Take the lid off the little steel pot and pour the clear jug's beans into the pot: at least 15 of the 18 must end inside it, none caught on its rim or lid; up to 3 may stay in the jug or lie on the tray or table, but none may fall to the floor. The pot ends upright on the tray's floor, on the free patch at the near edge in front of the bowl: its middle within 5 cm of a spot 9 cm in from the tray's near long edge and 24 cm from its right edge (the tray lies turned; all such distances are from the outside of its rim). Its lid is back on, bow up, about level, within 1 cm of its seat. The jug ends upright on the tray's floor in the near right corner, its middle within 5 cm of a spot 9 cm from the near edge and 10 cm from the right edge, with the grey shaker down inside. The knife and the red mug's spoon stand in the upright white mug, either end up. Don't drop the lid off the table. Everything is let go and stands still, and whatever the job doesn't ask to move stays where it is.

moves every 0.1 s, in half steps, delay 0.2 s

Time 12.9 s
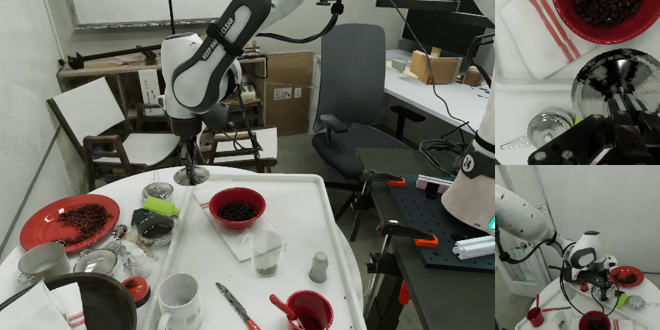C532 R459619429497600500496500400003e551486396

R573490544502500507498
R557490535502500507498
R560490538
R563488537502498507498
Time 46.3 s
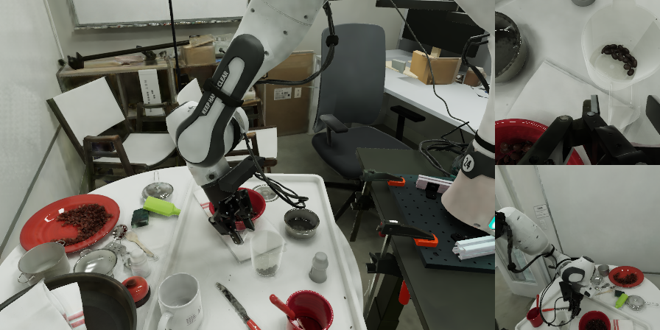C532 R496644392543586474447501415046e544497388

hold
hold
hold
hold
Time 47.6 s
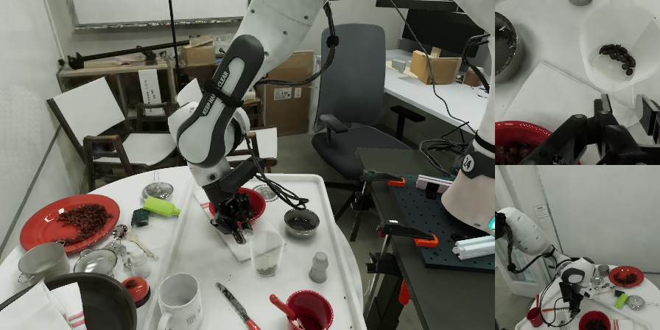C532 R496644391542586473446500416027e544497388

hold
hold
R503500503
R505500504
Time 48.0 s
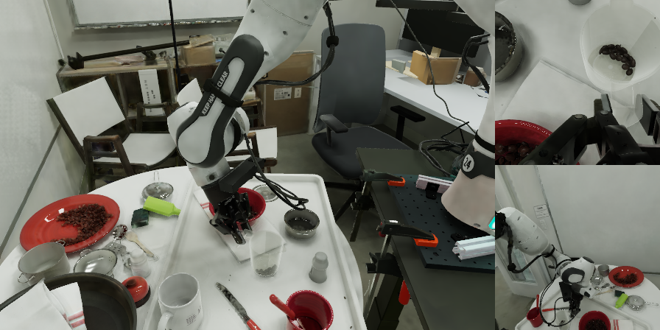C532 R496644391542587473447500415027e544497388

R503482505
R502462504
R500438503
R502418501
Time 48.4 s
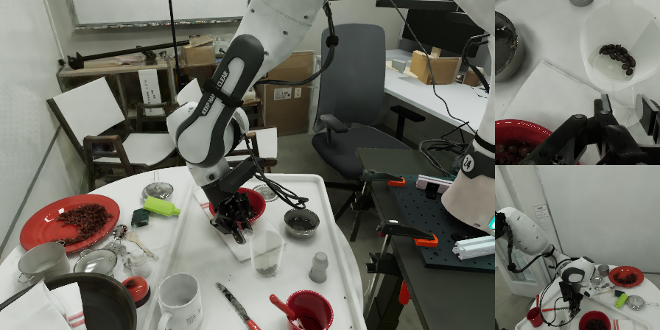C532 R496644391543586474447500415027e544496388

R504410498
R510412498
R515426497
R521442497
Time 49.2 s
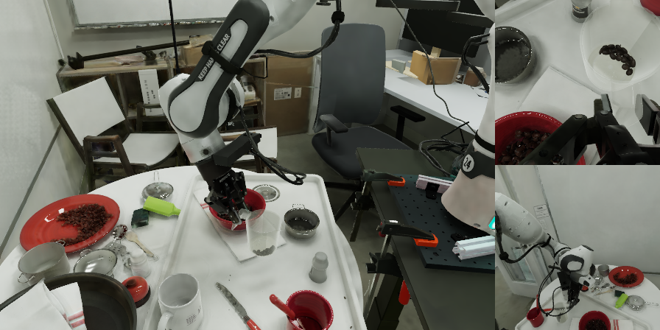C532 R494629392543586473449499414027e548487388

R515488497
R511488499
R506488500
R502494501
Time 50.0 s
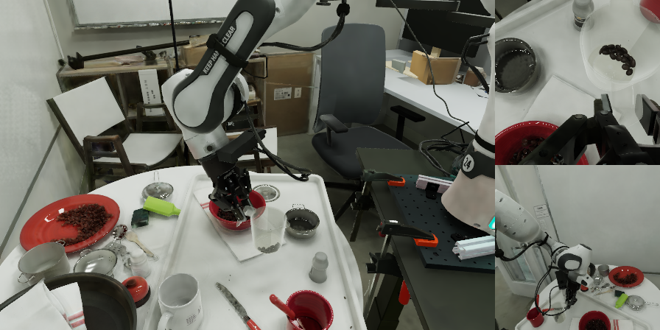C532 R496626391544586474447501415027e550484387

R497504500
R497504500
R497504500
R497504500
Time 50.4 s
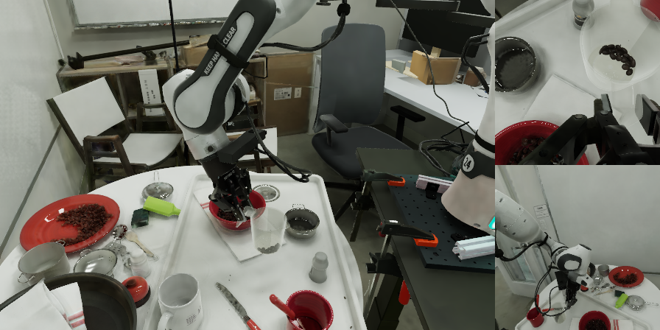C532 R496626391543586474447501415027e550484387

R497504500
R497504500
R497478500
R497452500
R500412500497496503490
R506376500496494505490
R524372499491480511490
R540384500486468517490
R552414500482460521490
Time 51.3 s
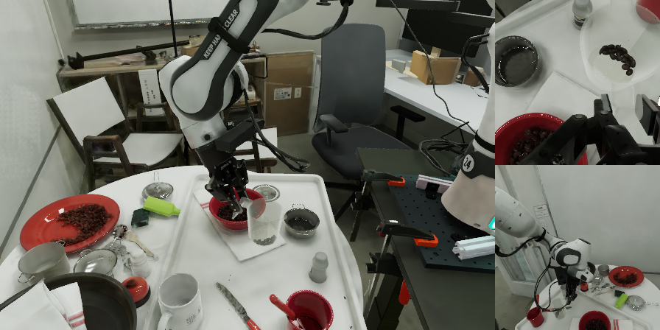C532 R494618392541588475449499414027e553479387

R558442499481456523490
R554466501480454527490
R551478501480452527490
R548484502478452529490
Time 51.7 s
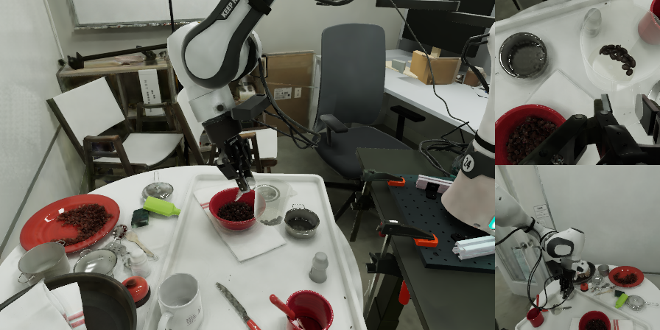C532 R498606392537590476466489407027e562469386

R546486502480452530490
R544486501480452530490
R543484499480452530490
R541484498478454532490
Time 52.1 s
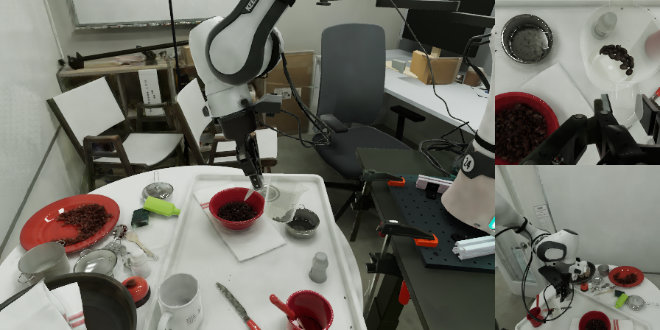C532 R503605393532592476487479403027e568464387

R537484497477454530490
R537484497477456530490
R535484496476456532490
R532484496477456533490
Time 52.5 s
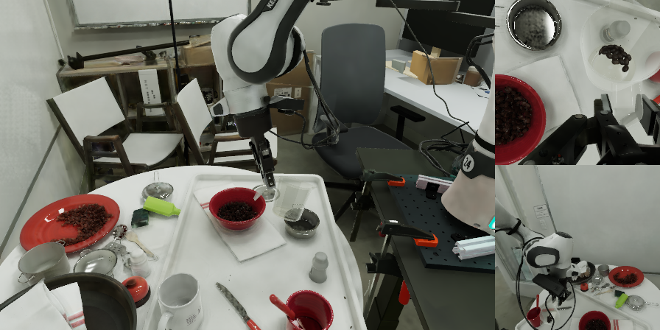C532 R510605394525593474517470406027e574459389

R532482496477454533490
R532482496478454532490
R531482497478456532490
R529482496479456534490
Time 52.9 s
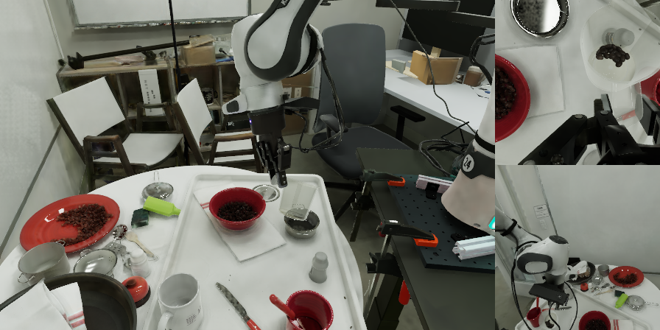C532 R515606394519593470542464417027e579457390

R528484498479456534490
R530484499479454534490
R528484501480454533490
R527484499479456534490
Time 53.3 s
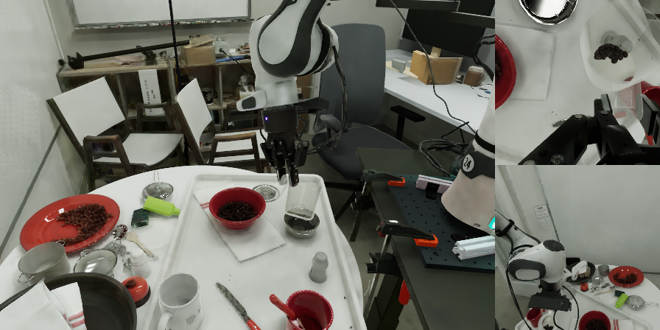C532 R520605394514592464564464433027e583455391

R524484499479456534490
R524486499479456534490
R524486502476456535490
R524488502474458533490
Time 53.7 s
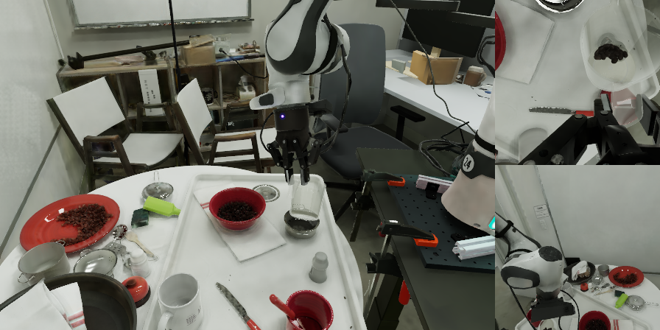C532 R526606395511590458582468453027e585454393

R523488504472458534490
R520492504469460534490
R518496507464460533490
R512504510461464530490
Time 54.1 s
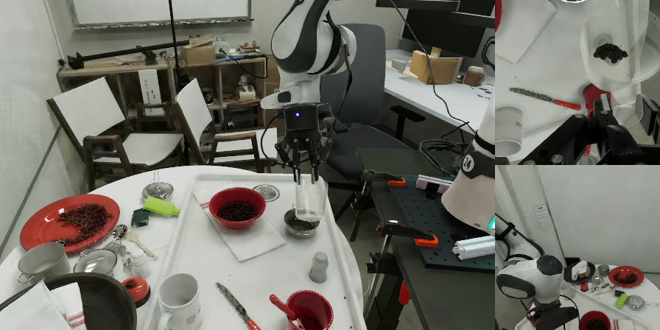C532 R531606396508587451594477475027e586454395

R507512516460468529490
R496520523460472526490
R490526528457476523490
R486532532453480521490
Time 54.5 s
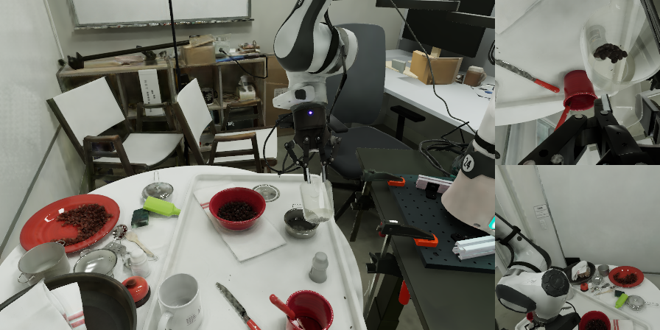C532 R537607398509579440599486496027e586456401

R483538538452482517490
R481546544450486513490e456606633
R479550550448490511490e465622643
R474552552448494509490
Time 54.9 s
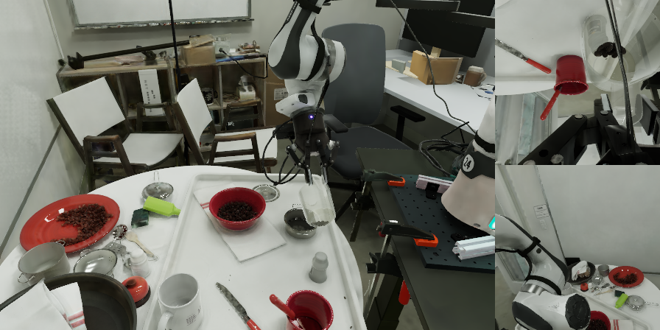C532 R538610402510567426600493508027e580463412

R472550552447498507490
R470542545451498505490e498642626
R469534539456498505490e512636613
R467522535459498505490
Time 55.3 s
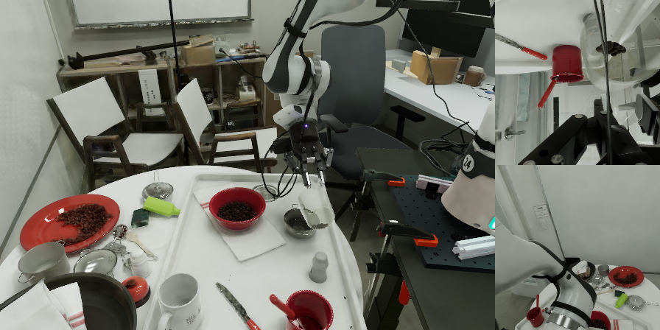C532 R539617408512550414599495511027e576478429

R469512537462500505490
R472506536466500503490e527610573
R473504535466500503490e532610567
R473502535466502503490
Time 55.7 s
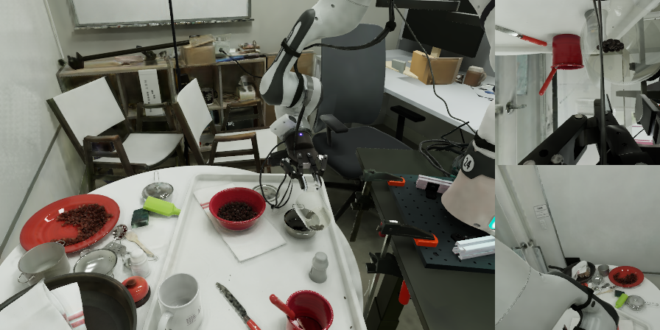C532 R538621413513534407599497512027e578494441

R476502535469504503490
R477502530473504504490
R480502527475502502490e534592540
R478498526475500502490e539594538
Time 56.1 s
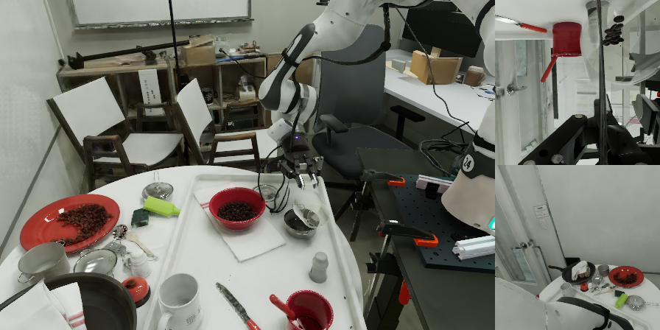C532 R537622416513522403599497512027e581505448

R478496526476502503490
R482496527478504505490
R484498525480504504490
R486494520485504506490e525552516
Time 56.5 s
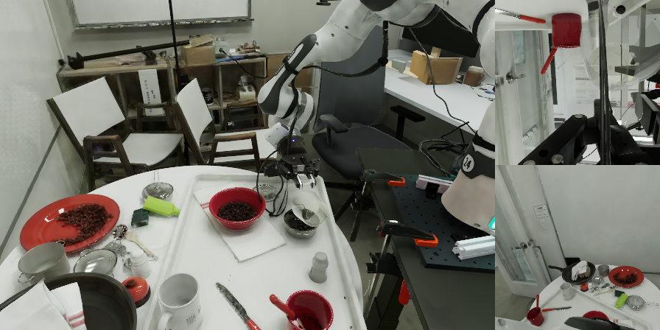C532 R536623418514514402599497514027e584515452

R484492515490502505490e522540514
R487490512492502506490
R488488514492504506490
R490488512492504506490
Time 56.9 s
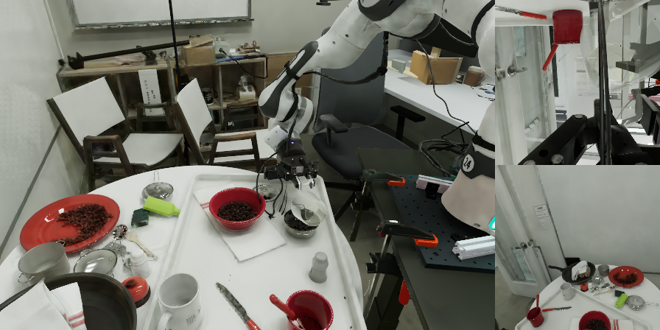C532 R535624419514510401599497513027e586520453

R490488512493502505490
R492490509493502505490
R495496506
R497498503
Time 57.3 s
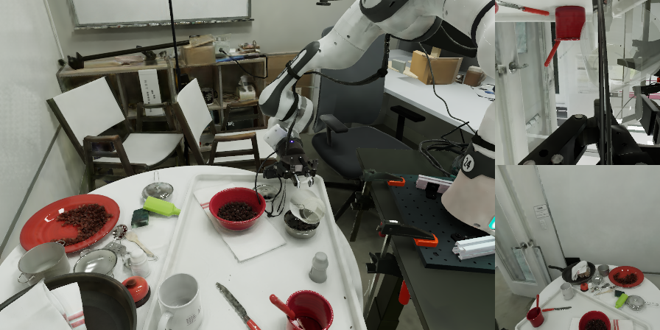C532 R534623420513508401599498512027e587522454

hold
hold
hold
hold
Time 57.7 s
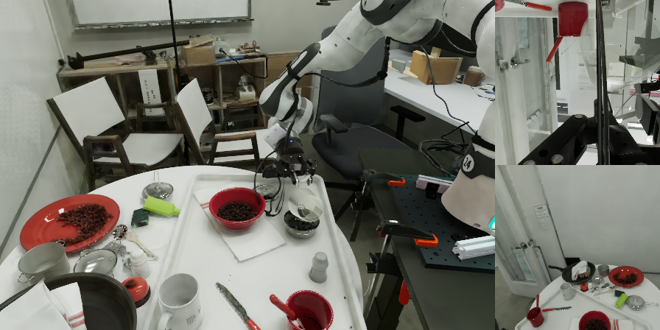C532 R534623421512506401599500512027e588523455

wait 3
R502494494510500501490
R502488488517502501490
R502478479530506502490
R506466471540506502490e541360492
R513454466550508500490e549328479
R521448466554510498490
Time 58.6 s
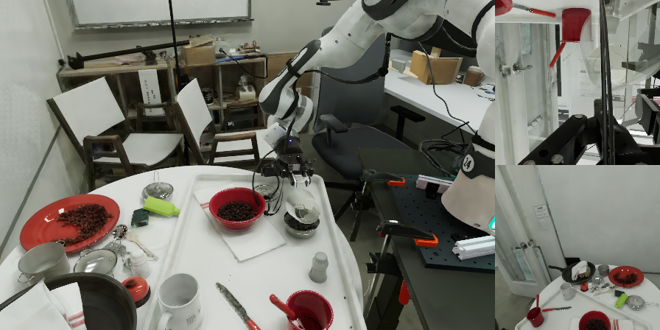C532 R532623420510513401599500510027e589518454

R527450468558512494490
R533456470560514491490
R532462477560516488490
R528464482560518488490
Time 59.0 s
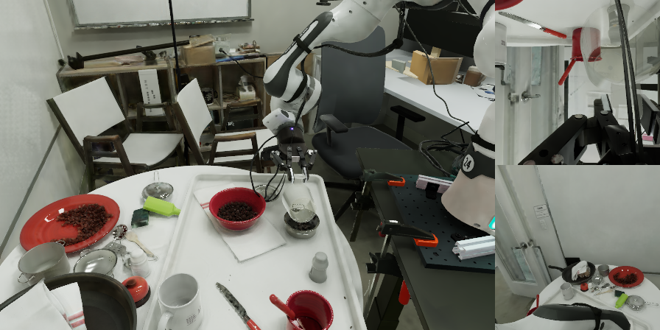C532 R530618417505535406600500506027e594499452

R525468492558520484490
R523472501558522484490
R519478511558524481490
R517482517557526480490
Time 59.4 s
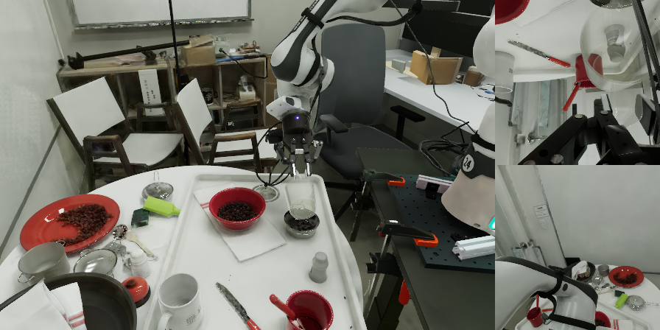C532 R531614416502558419600495499027e596480442

R513484524555528478490
R512486529555528478490
R511488536553530477490
R512492542553530477490
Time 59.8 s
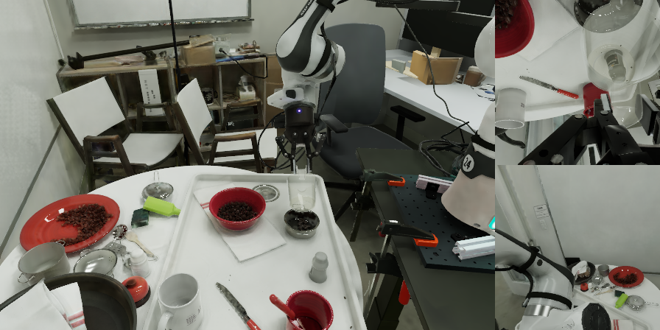C532 R531613418501576435598488487027e595468430

R515492547553528477490
R514494549553528477490
R513492550552528479490
R511492549552528479490
